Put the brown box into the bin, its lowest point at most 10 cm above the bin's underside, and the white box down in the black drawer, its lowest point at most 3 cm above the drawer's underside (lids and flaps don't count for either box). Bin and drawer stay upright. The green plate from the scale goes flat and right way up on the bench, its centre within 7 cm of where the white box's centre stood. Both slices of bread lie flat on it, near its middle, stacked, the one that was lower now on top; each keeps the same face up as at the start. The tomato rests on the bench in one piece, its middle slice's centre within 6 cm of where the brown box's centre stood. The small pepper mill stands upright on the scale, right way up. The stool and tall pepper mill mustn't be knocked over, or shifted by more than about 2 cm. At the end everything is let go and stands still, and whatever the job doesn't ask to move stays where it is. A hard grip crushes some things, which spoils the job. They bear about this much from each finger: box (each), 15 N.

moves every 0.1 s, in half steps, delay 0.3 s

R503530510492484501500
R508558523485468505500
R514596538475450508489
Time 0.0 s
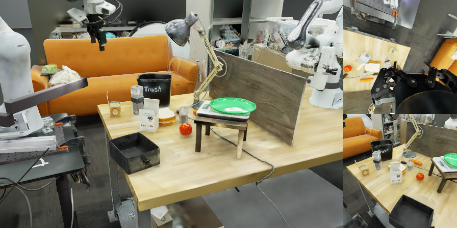C522 R414559594491596528442472577088e329467504

R523620551467438509489
R531620555467438507470
R533614556469442505479
R533600552474448503460
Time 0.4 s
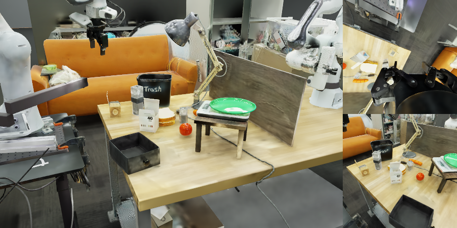C522 R413567596486597520431476568081e335465509

R532588545476452502470
R531596549474446497466
R531608553470440495476
R532626562467432493487
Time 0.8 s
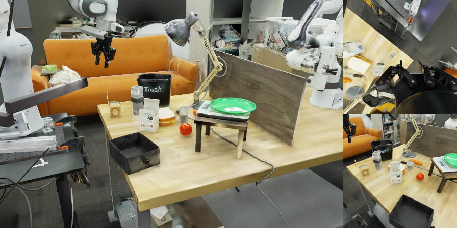C522 R415584602480598500415483550048e353463526

R533640568465428492500
R535646570465430490500
R535646570467432489500
R534622560473444489500
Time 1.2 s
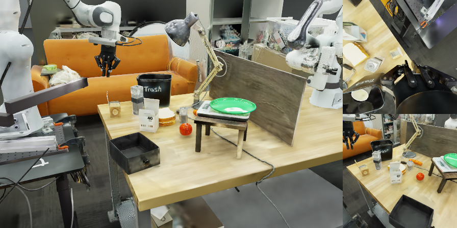C522 R418599608486597480403491524019e366467542

R529596551479456490500
R527556535487474493500
R524524521494486495500
R521504510496494496500
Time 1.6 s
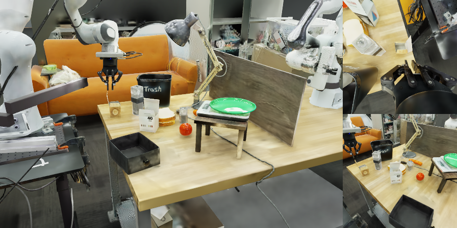C522 R421619616501592462400498491019e377478560

R518494502
R514492499
R511494495
R507496495
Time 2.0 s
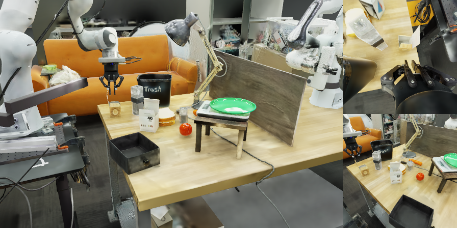C522 R422625620506591459401499484019e380483566

R503496494
R500498496
hold
hold
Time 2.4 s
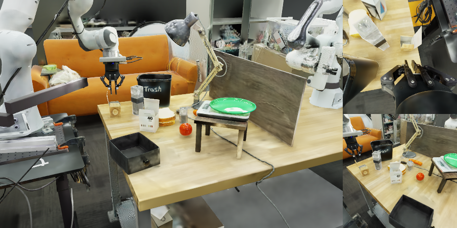C522 R424624620507591459401500483019e380483566

hold
hold
hold
R501522490
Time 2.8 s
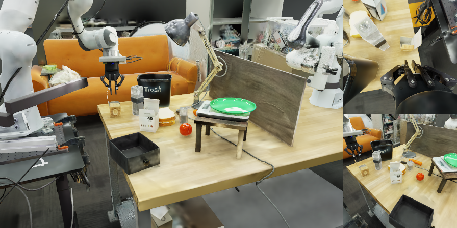C522 R424624619507590458402500483019e380484567

R504542480
R505564470
R503580466
R503588468
R501588468
R501574468506502499500
R501560468506504499500
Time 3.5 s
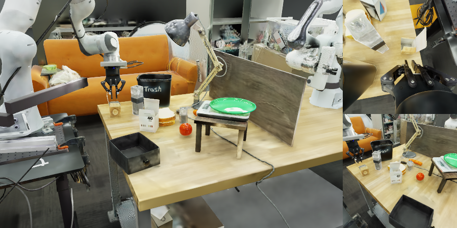C522 R425631615507589456402499482019e382486568

R502538462506504499500
R502520456506504499500
R503508448508504499500
R504504442508504499500
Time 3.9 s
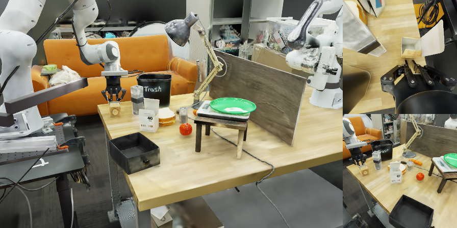C522 R426641609507589455402498481019e385490571

R502498436508504499500
R502492436508504499500
R497488451510502499500
R494488459510502499500
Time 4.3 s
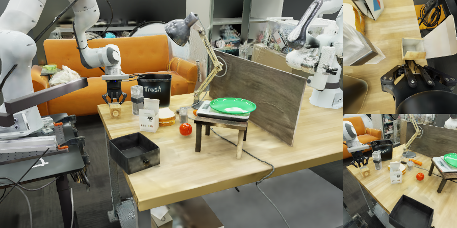C522 R428644602507589454402498481019e386490570

R494488463510502499500
R493488465508502499500
R493490469508502499500
R493490473508502501500
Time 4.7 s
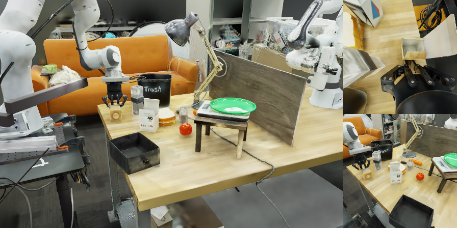C522 R430644594507589455402499482019e387488568

R492492477510502501500
R494492477510502501500
R494492477510500501500
R494490479508500501500
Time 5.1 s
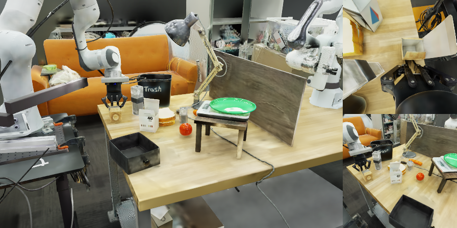C522 R430644590508589454402499482019e387487566

R493490487508500501500
R493490493508500499500
R492490497508500499500
R492492497510500499500
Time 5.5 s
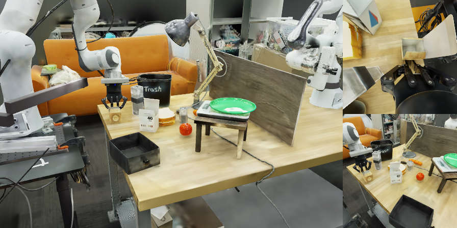C522 R431644587507589454402499482019e387487565

R492492499510502501500
R492492497508502501500
R492492497506502501500
R494492499
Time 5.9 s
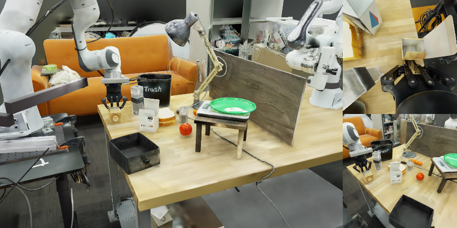C522 R431644587508589455402499482019e387486565

R494496501
R496498502
R496502504
R498504504
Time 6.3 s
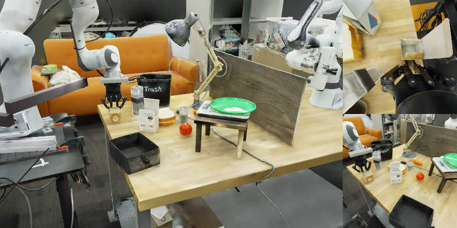C522 R430643586507590457402500482019e387485563

R500504502
hold
hold
hold
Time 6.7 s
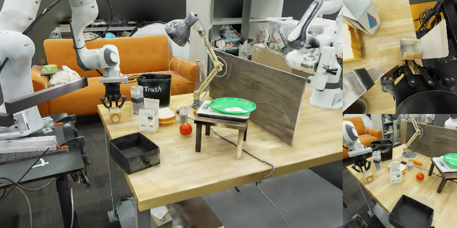C522 R429643586507590458402500482019e386484562

hold
hold
hold
hold
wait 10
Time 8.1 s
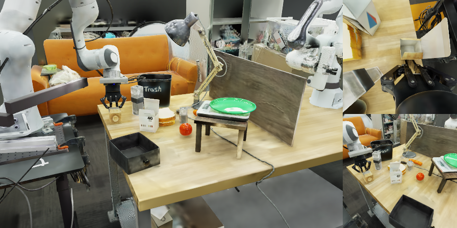C522 R430643586507590458402499482019e387484563

R496478518
R495460534
R491422549
R486390557
R494358538506502505500
R501340514509500511500
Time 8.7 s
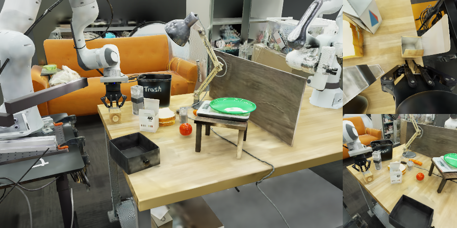C522 R430642589508590458402500482019e386484562

R516340478518500518500
R527350452526500525500
R542400424537502536500
R552446407546502545500
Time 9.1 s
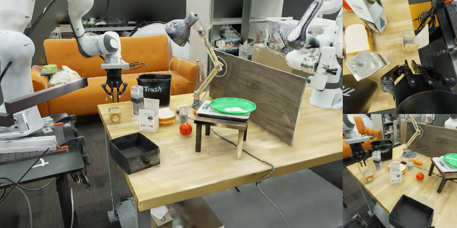C522 R431625597506592460402499482019e381478556

R549508410544504543500
R546552424540504538500
R531570453529504527500
R520574480522502518500
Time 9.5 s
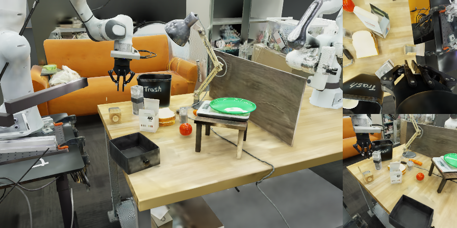C522 R440610588489597477403485483019e377471544

R514552503515500510500
R509530513510498505500
R506510517508498501500
R507500515506500499500
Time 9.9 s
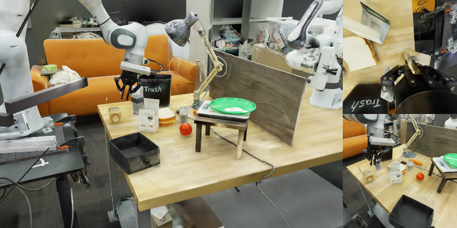C522 R445617578475596490405473483019e384473541

R505496513506500499500
R503498512
R501498510
R499500506
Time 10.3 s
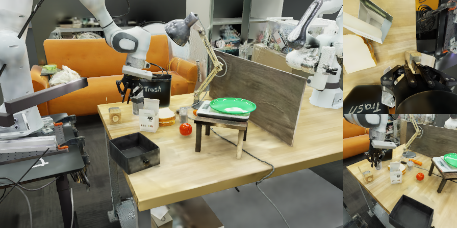C522 R446621578472596492406471482019e388475542

hold
hold
hold
hold
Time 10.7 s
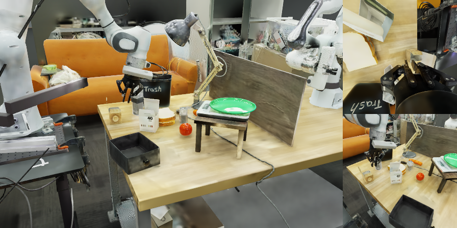C522 R446621580473596494406472481019e388475542

R498500496
R498500496
R498500496
R498500496
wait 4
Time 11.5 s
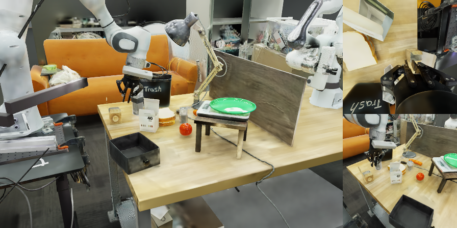C522 R446621580473596494406472481019e388475542

R490516499500494500500
R480536498500488500500
R472552495500490500500
R470560495500492500500
R476554496
R482548498
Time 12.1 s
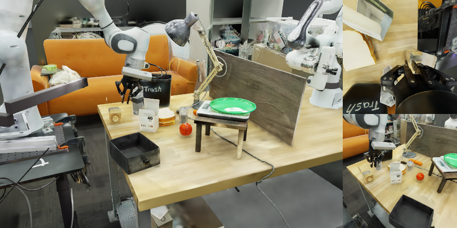C522 R444623579473596494406472479019e388475543

R486540501
R490534503
R489528505
R491526507
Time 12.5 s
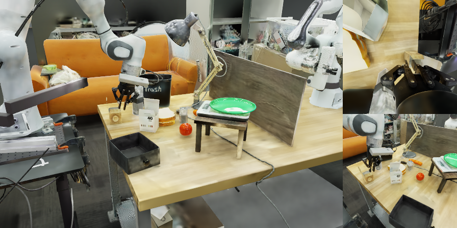C522 R440630578474596493407473477019e390477545

R491524507
R491526507
R491526507
R493520509
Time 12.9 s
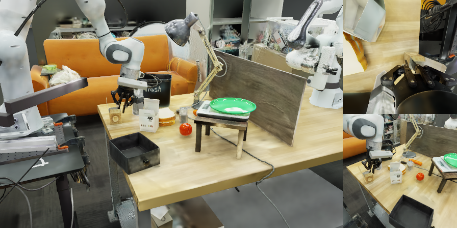C522 R439634577474596493407473476019e391478546

R495514510
R497510510
R499508510
R499508510
